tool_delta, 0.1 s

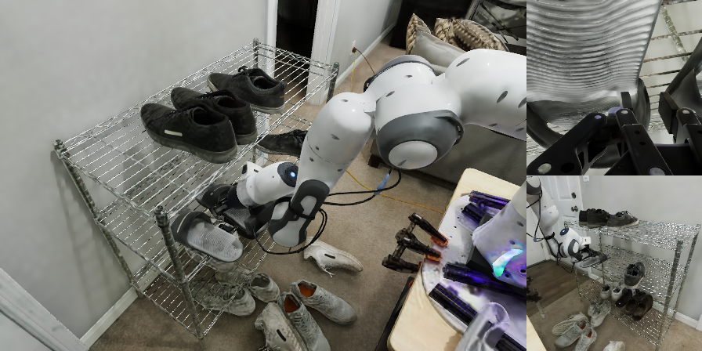R -133 767 648, -61 73 30, -59 -17 -79, 31. Camera 659, 1 69 72, 100 -2 0

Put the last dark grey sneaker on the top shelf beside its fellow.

R503500486500501500501
